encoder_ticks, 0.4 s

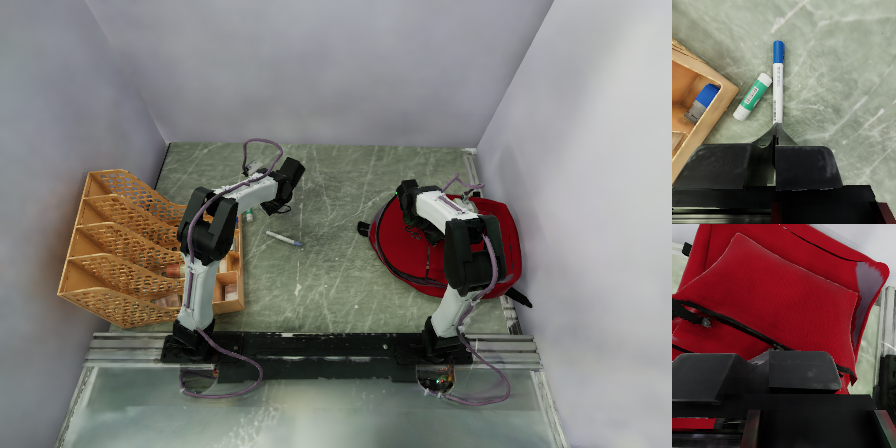R joints 10 102 66 -59 54 88, 303 -369 84, 8 -81 -58, -97 -19 12, 0. L joints -28 125 91 -42 -41 -69, 440 179 33, 45 49 -75, 74 -67 1, 0. Camera -185 -18 960, 52 -2 -85, 0 -100 3
2163,3212,2796,1378,2662,3051,0,1731,3472,3086,1568,1586,1265,0

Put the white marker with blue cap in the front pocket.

2149,3252,2835,1420,2687,3000,0,1730,3491,3084,1559,1601,1267,0
